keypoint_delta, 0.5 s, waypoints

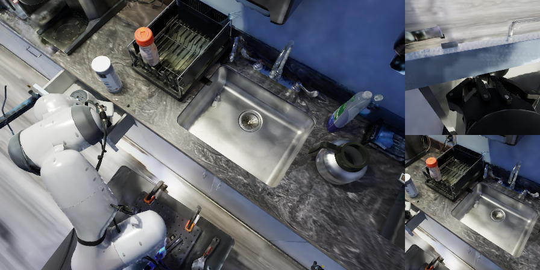R -491 1175 525, -7 98 16, -72 -16 67, 21. Camera 1240, 0 93 36, 100 0 0

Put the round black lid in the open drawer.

R501499499512503487486497512
